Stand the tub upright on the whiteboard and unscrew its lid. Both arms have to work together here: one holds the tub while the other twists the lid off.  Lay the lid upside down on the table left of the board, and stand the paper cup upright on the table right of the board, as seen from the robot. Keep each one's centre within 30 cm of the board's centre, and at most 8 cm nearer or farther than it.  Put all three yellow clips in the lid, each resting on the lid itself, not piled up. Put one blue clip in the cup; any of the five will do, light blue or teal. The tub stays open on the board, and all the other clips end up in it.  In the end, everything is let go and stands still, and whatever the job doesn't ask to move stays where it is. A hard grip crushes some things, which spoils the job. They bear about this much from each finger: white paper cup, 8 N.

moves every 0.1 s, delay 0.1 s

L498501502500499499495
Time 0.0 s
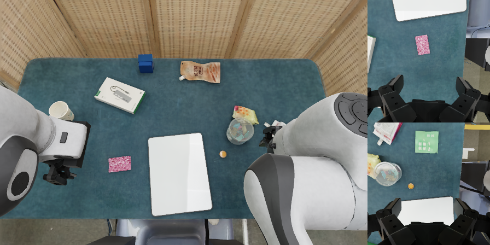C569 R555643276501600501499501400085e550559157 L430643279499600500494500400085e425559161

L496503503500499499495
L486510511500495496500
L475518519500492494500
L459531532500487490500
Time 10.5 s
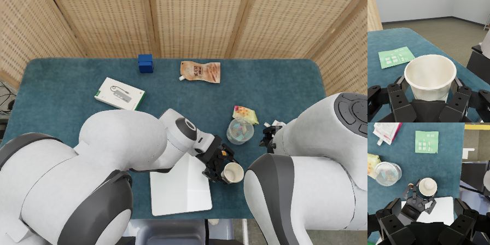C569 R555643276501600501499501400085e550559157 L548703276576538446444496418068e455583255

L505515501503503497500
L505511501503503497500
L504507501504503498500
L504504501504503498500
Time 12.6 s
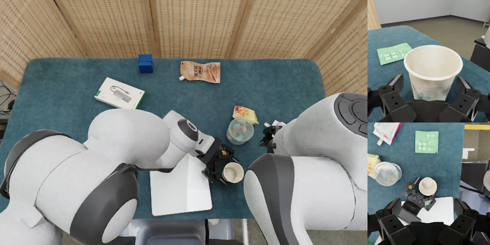C569 R555643276501600501499501400085e550559157 L549707276575538446442500419085e455586258

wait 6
L499500500
L495498503
L491496506
L482491512
L476486516
L471475521
L469466523498499499500
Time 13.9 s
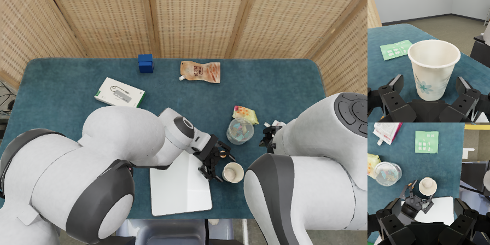C569 R555643276501600501499501400085e550559157 L544706281575539447442501419085e452585259

L473460532497492499500
L479458539496486498500
L488469551495476497500
L497480561494467495500
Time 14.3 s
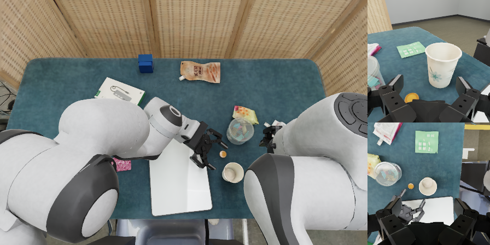C569 R555643276501600501499501400085e550559157 L538698294582537456452503413085e447583259

L502501563494463494500
L504519561496462494500
L505527548497469495500
L506531536498476496500
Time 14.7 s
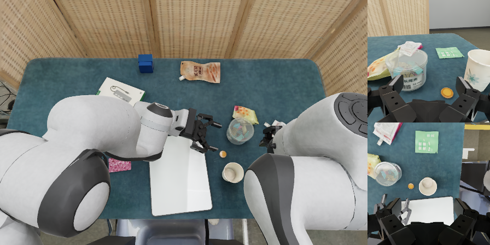C569 R555643276501600501499501400085e550559157 L538699313594531488487501401085e445584260

L506522524499485497500
L506512519500490497500
L505503515501494498500
L504498513501495498500
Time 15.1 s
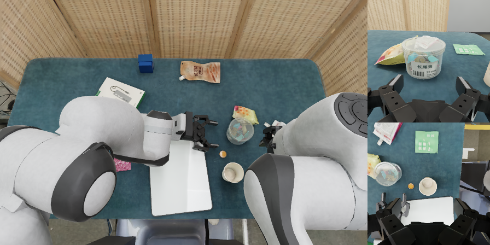C569 R555643276501600501499501400085e550559157 L538706316596529498498499400085e445588263

L504496511501496499500
L504497509501497499500
L503497508
L503498506
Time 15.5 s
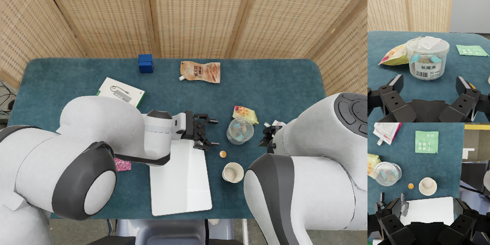C569 R555643276501600501499501400085e550559157 L539705318596528500500500400085e445588264

L502499504
L501501502
hold
hold
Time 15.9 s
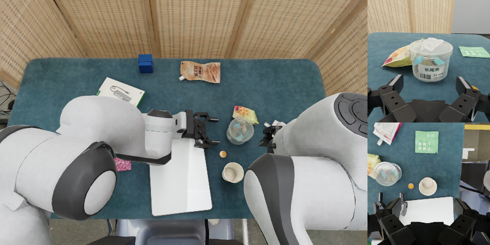C569 R555643276501600501499501400085e550559157 L539705319596528501501500400085e445589264

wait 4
L501500500
L502501499
L507503500
L511506500
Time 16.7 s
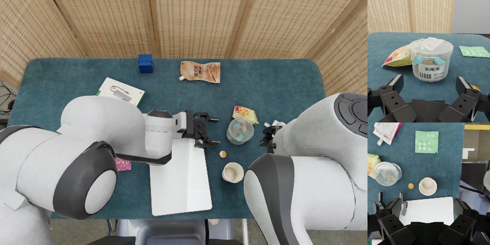C569 R555643276501600501499501400085e550559157 L539705319596528501501500400085e446589264

L519507501
L524508501
L528506501
L529504502
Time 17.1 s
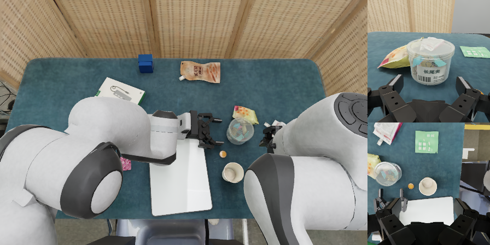C569 R555643276501600501499501400085e550559157 L545707319596528501501500400085e448591264

L527502502
L524501503
L520500503
L517499504
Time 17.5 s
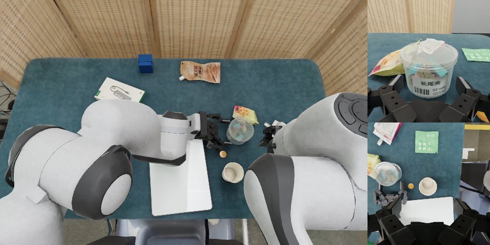C569 R555643276501600501499501400085e550559157 L553707319596528501500501400085e451594265

L513499504
L510499503
L506500502
L504500501
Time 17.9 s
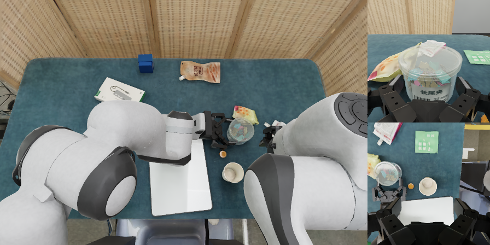C569 R555643276501600501499501400085e550559157 L556707319596528501500502400085e453595265

L503500501
L502500501
L502500501
hold
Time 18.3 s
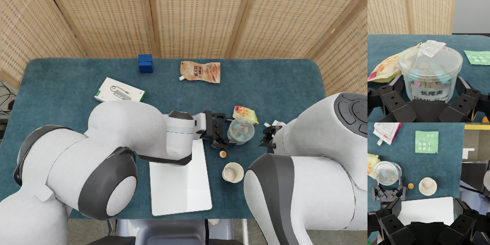C569 R555643276501600501499501400085e550559157 L556707319596528501501501400085e453595265

L501500501498500500475
L500500501499500500475
L500500500500500500478
L499500499500500500478
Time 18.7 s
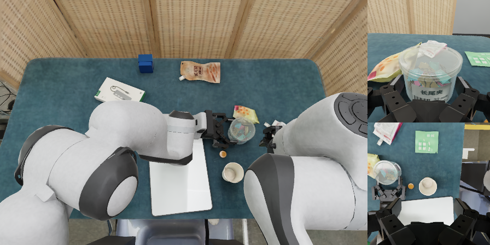C569 R555643276501600501499501400085e550559157 L557707320596528501501500400082e453595265

L499500499500500500478
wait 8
L499499499
hold
L499493499
L499487499
L499471499
L499456499
L497438498
L493426496
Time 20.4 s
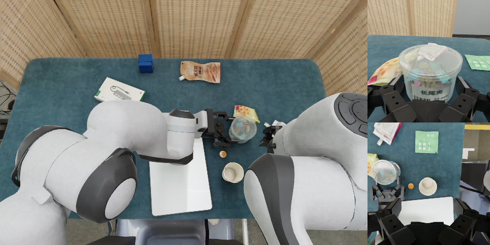C569 R555643276501600501499501400085e550559157 L558701320596527501501499400082e452591262

L480429487
L467437478
L449454465500500502490
L435467456500499501490
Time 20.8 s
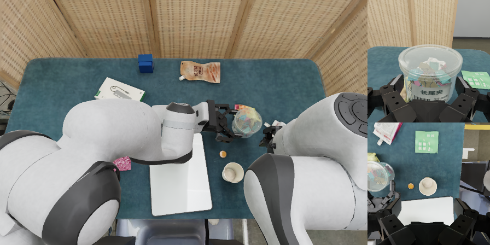C569 R555643276501600501499501400085e550559157 L553684319596528503503500400082e448579254

L426477448
L422480444500499498490
L422485444502498498490
L424488446503498498490
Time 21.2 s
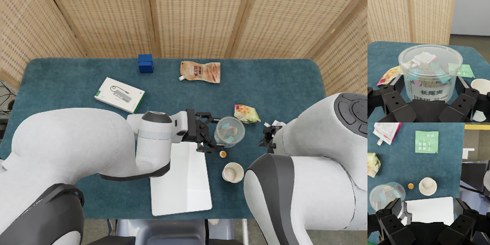C569 R555643276501600501499501400085e550559157 L532682306595530504505497400082e440567245

R498501500500501500500 L429492449503498497490
R497502500500502500500 L434495452503498497490
R486507500500509500500 L443499457503499497490
R476513500500517500500 L451501462503500497490
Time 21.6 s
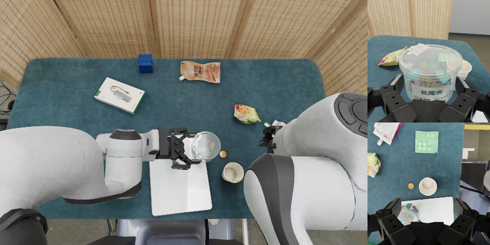C569 R555643276501600501497501400085e550559157 L512685294595531507509497400082e435562237

R457523501500529501500 L464506470504501496490
R443532502500538501500 L473510477504501496490
R436541502500542501500 L483517484503502496490
R434547503499543501500 L489523488503502496490
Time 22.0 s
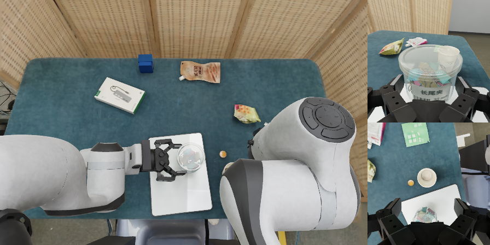C569 R540649276501600501466501406085e547558159 L502690287594532509510498401082e432561237

R443553503499535501500 L495526493503502495490
R451557504499528501500 L498527496503502495490
R462562504499518502500 L500522501503502495490
R467565503499511502500 L501517504503502495490
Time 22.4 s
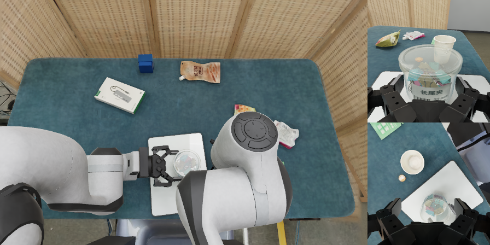C569 R525663276502600500440501420085e543555167 L501699283594532508509498400082e431565244

R471565503499506502500 L501512505503501495490
R472564502499504502500 L501508505503501495490
R476554501499503502500 L500505504503501495490
R479545501499503502500 L500504503503501495490
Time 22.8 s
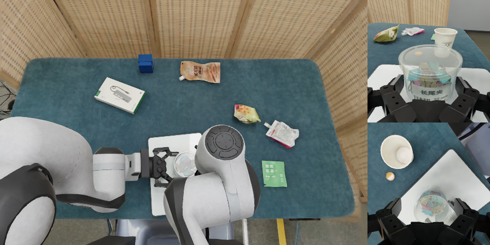C569 R518680276501600500437501423085e542552180 L501704284595532508509498400082e431569249

R485530502 L500502503503501495490
R490519503 L500501503503501496490
R494511503 L500500503503501496490
R496506504 L500501502503501497490
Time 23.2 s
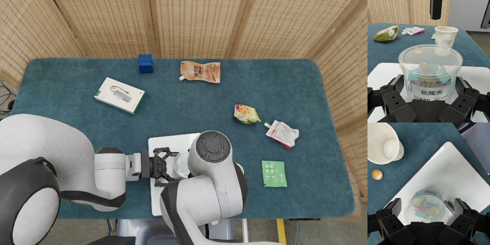C569 R515687276500600499436499423085e542551189 L501705284595531508509498400082e431571251

R497504504 L499501502503501497490
R497504503 L499501502502501497490
R497504503 L499501502502501497490
R497504503 L499500502502501497490
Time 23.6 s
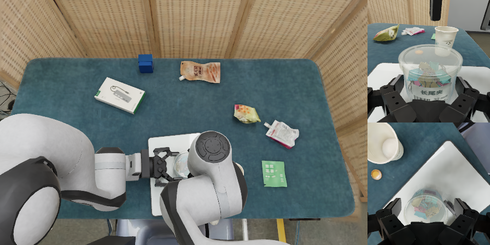C569 R514687276500600499435499424085e541551189 L501706284595531508509498400082e431571252

R498503503 L499500501502501497490
R499503502 L499500501502501497490
R500502502
hold
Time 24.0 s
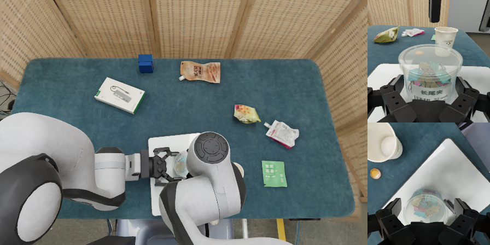C569 R514688276500600500435500424085e541551190 L501706285596528508508499400082e431572253

hold
hold
hold
hold
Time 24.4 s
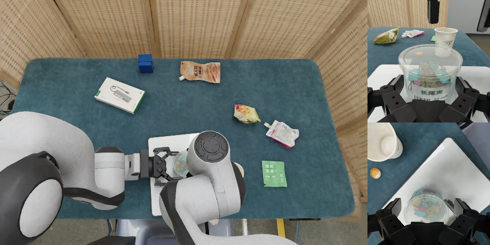C569 R514688277500600500435499424085e541551191 L501706285596528507508500400082e430573253

hold
R501502500
R501505500
R502517501
R503528501
R503536500
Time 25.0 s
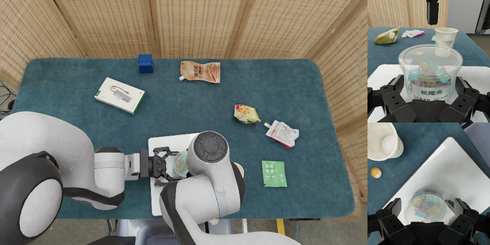C569 R514690278500600501435501424085e541551195 L501706285596528508508500400082e430573253

R503540499
R501534499
R499526499
R498515500
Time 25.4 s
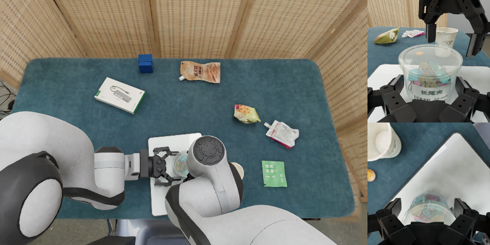C569 R515700278500600500435500424085e542552205 L501706285596528508508500400082e430573253

R497507502
R495501505
R494499507
R492500508
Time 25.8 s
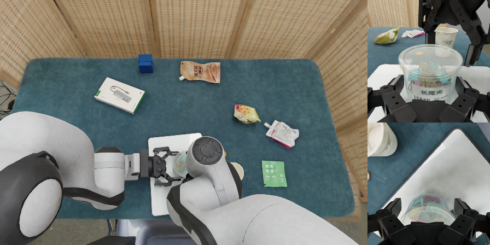C569 R513702279500600500435500424085e543553210 L501706285596528508508500400082e430573253

R490501509
R491501507
R492501507
R494500506 L502499498
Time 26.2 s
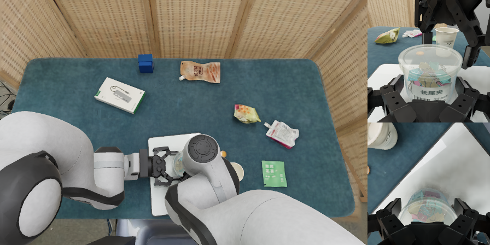C569 R511702280500600500435500424085e543553211 L500706285596528508509500400082e430573253

R495500505 L503499497
R496500504 L503499497
R496500504 L503499497
R496500504 L503499497
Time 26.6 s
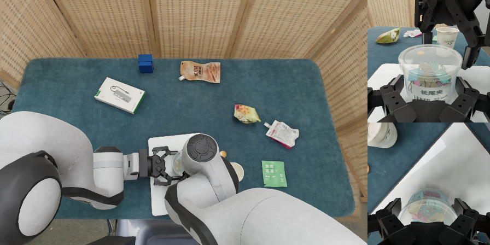C569 R511702280500600500435501424085e543553212 L500706286596528508509500400082e430573253

R496500504 L503499497
R496500504 L503499497
R496500504 L503499497
R496500504499500500491 L503499497
R496500504499500500491 L503499497
R496500504499500500492 L503499497
R496500504499500501492 L503499497
R496500504499500501492 L503499497
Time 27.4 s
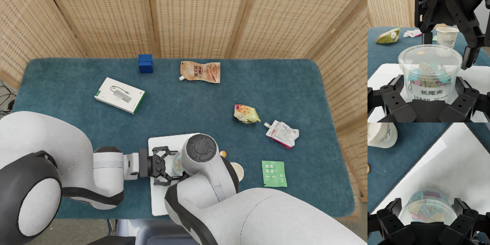C569 R511702281501600501435501424084e543553212 L500706286596528508509500400082e430573253

R496500504 L503499497
R496500504 L503499497
R496500504 L503499497
R496500504 L503499497
R496500504 L503499497
R496500504 L503499497
R496500504 L503499497
R496500504 L503499497
R496500504 L503499497
R496500504 L503499497
R496500504 L503499497
R496500504 L503499497
R496500505499498501490 L503499497
R496500505499496501490 L503499497
R497500507499486501490 L503499497
R497501509499475501490 L503499497
R498501512499463501490 L503499497
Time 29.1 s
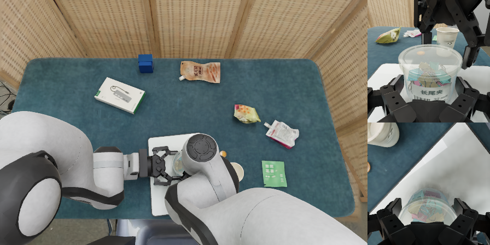C569 R512702281501600501442501419084e543553212 L500706286596528508509500400082e430573253

R498501513499456500490 L503499497
R497502514498451500490 L503499497
R495502514498449500490 L503499497
R493503513498449501490 L503499497
